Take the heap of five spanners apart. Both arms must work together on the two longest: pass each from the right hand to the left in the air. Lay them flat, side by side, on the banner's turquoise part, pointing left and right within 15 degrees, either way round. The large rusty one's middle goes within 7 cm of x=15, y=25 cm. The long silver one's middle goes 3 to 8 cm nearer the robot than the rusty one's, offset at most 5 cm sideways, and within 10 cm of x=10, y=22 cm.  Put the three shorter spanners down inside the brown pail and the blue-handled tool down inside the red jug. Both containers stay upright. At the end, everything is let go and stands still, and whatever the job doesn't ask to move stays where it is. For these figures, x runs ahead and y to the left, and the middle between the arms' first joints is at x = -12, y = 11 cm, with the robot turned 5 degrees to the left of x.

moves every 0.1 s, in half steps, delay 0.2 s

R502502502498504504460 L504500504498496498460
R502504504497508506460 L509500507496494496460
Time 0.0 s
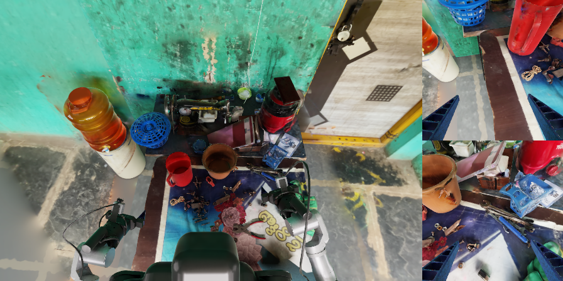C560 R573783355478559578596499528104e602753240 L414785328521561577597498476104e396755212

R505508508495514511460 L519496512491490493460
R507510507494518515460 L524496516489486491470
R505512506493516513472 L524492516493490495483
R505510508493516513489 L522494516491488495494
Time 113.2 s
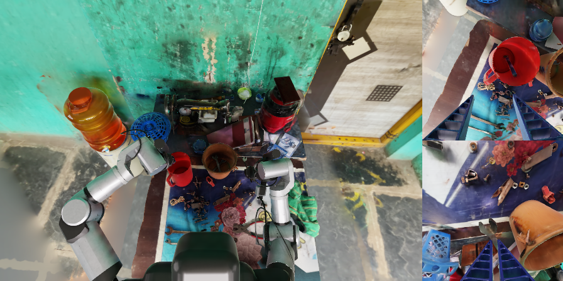C560 R549789369481595523402481497010e569753292 L449755364496595531591490541059e405693300

hold
Re500498502
R496496502502496498492e500498502
R493496507504490498492e500496504
R489492509506484497492e500494504
R489492511508482495492e501494506
R485490514509478493492e499492506
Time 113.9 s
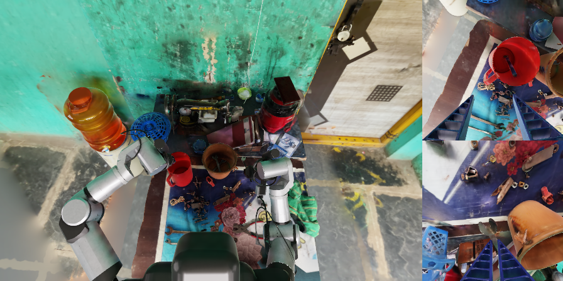C560 R548788370481595524402482491010e569752293 L449755364496595531591490541059e405693300

R482488516509474491492e499490508
R480486518511470491492e499488510
R478484518513466491492e501488510
R476484519515464488492e501488510
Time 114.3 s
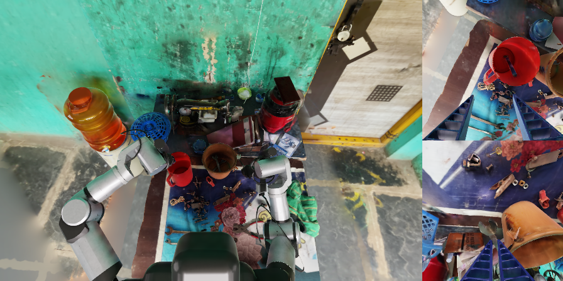C560 R544786373482595527404489473010e569751294 L449755364496595531591490541059e405693300

R474484521515460486492e501486510
R472484521514458484492e499484512
R472482521516456484492e501484512
R468480520518454484492e501484510
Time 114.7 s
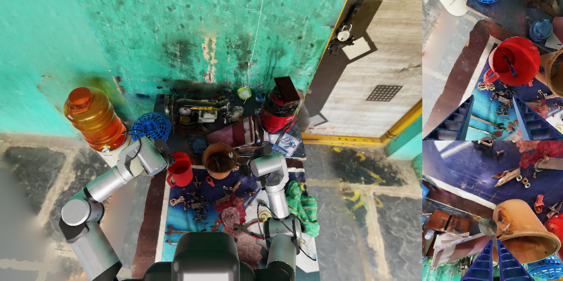C560 R539783376482593531416502446010e570748296 L449755364496595531591490541059e405693300

R470480521520452482492e501484510
R468482522520450480492e499482512
R468482520520450480492e501480512
R468482520520450478492e501480512
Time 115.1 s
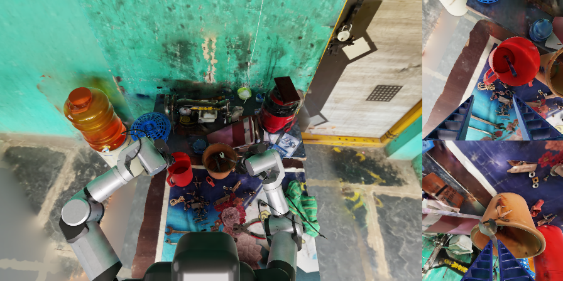C560 R533779381482591538442521421010e570745298 L449755364496595531591490541059e405693300

R470482519520450478492e499478512
R470482519522448478492e499478512
R472482519522448476492e501478512
R472484517521448474492e499476512
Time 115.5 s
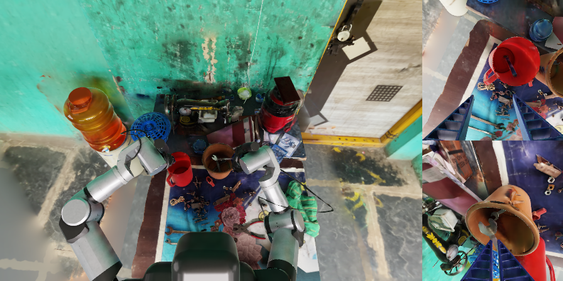C560 R526775385481588544480541411010e570740301 L449755364496595531591490541059e405693300

R472484517521448474492e499476512
R474484517521448474492e501478510
R476484517521448474492e501478510
R478486516523450473492e503478508
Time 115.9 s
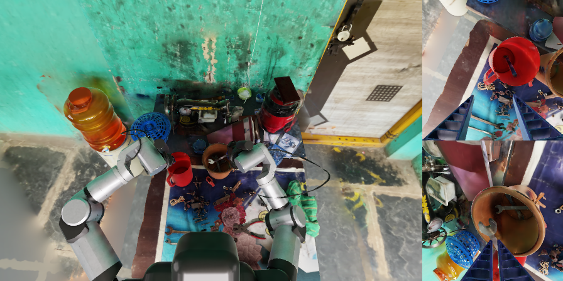C560 R520772388478584550525554420010e570736303 L449755364496595531591490541059e405693300

R480486516523452473492e503478508
R479486514521452474492e501478508
R482486516521454474492e499476508
R486488516521456474492e501478508
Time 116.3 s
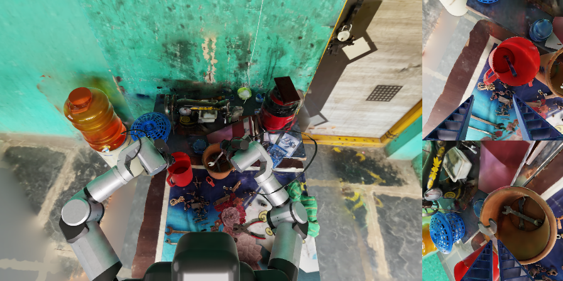C560 R515769391475580555563556446010e570731305 L449755364496595531591490541059e405693300

R485488514521456474492e501478506
R488488515521458474492e501478506
R490490515519460474492e501478506
R492490515519462474492e501480506
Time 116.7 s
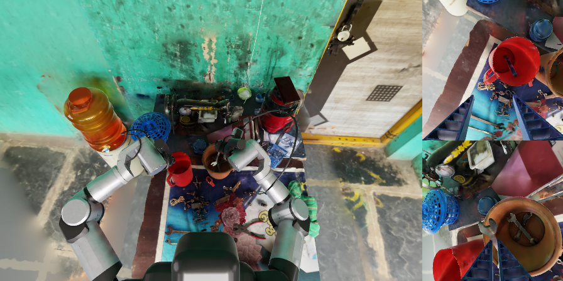C560 R512767394472577558584549477010e571727306 L449755364496595531591490541059e405693300

R494488515520464476492e500480504
R495488513518466478492e502482504
R498490514518468478492e500482504
R498490514516470478492e500482504
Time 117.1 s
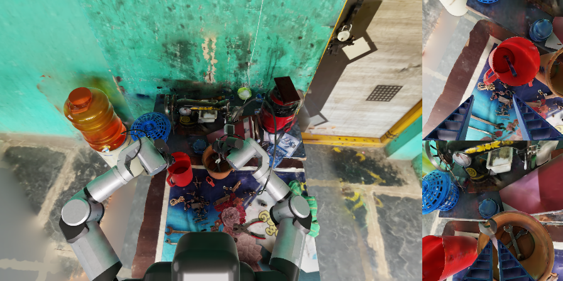C560 R510764397468573560594530513010e571723307 L449755364496595531591490541059e405693300

R497490512514474480492e498484504
R499490512514476482492e500486502
R499492510514476482492e502488502
R501492510512480485492e502488502
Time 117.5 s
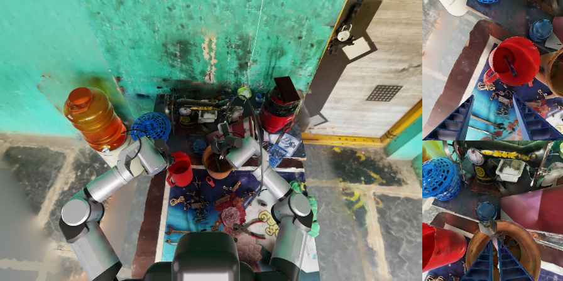C560 R509762400466571561592513536010e571719308 L449755364496595531591490541059e405693300

R499492510511482487492e500488502
R501494510509486487492e500490502
R501494508507488489492e500492502
R501494506507490493492e502494500
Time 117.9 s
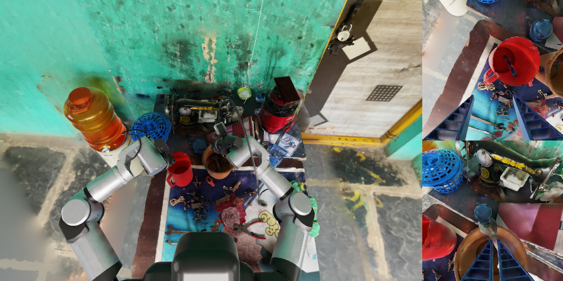C560 R509761401465570562586498550010e572717308 L449755364496595531591490541059e405693300

R503496506506494495492e504496500
Re500498500
R496498500e500500500
hold
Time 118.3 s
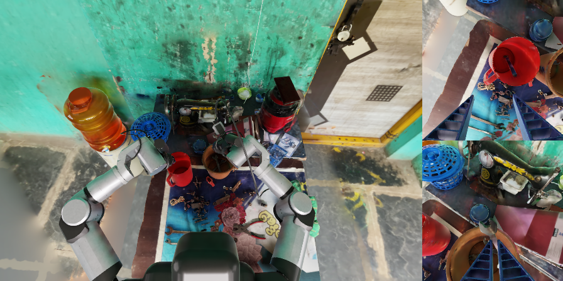C560 R510760403465570563583492555010e572716308 L449755364496595531591490541059e405693300

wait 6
R500512500
R500526500
R502554498
R502570496
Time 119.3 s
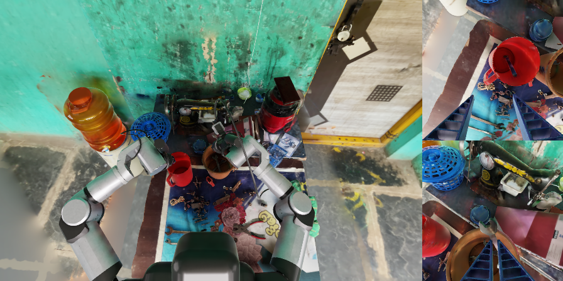C560 R509761403465569563583492556010e571717308 L449755364496595531591490541059e405693300

R504576496
R504574498
R504574498
R504574498
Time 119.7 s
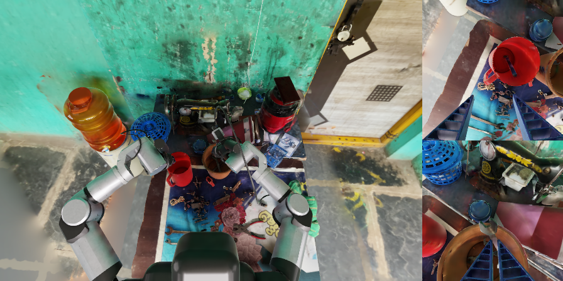C560 R509773403464569563583492556010e571722307 L449755364496595531591490541059e405693300

R504572498
R506574495
R506572495
R504568496
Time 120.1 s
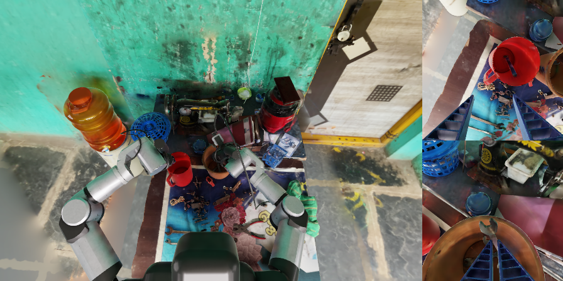C560 R509786403464569563583492556010e569729306 L449755364496595531591490541059e405693300

R504550498
R506536497
R504518498500498500514
R502510496500498500514
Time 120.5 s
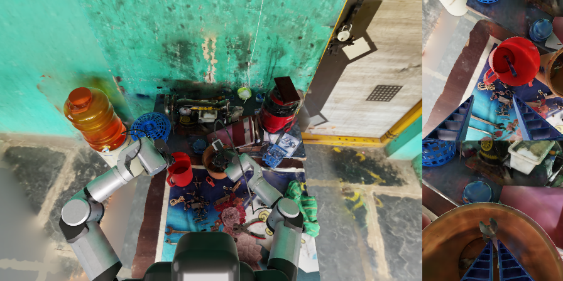C560 R509797403464569563583492556010e567733305 L449755364496595531591490541059e405693300

R504506498498500500510
R504506498
R504506498
R502504498
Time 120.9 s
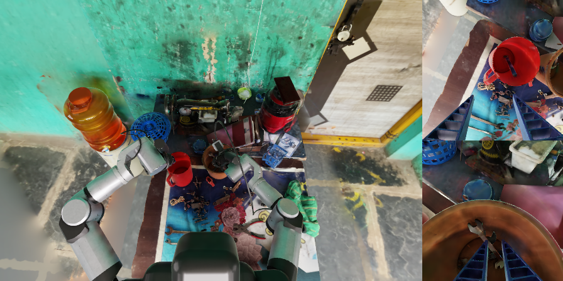C560 R509798403464569563582492557022e567734305 L449755364496595531591490541059e405693300

R502482498
R502460498
R498420502
R496396500
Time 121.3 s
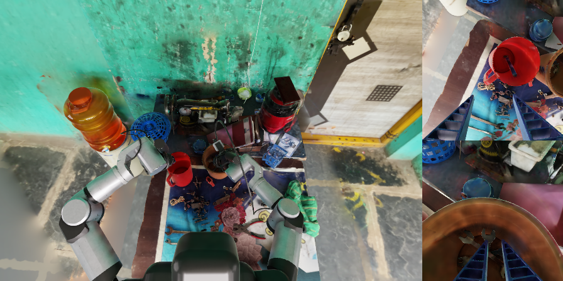C560 R510797402464570562582492556022e568733305 L449755364496595531591490541059e405693300

R499390488
R503400472
R509412449502498500538
R513418432502498500538
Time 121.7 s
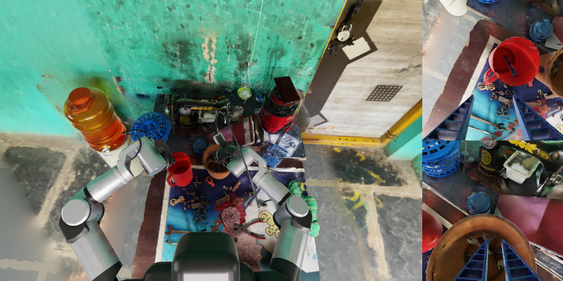C560 R510778401465570562583492556022e574725306 L449755364496595531591490541059e405693300

R510438441502498500524
R505458455500498500505
R501482476
R501494494
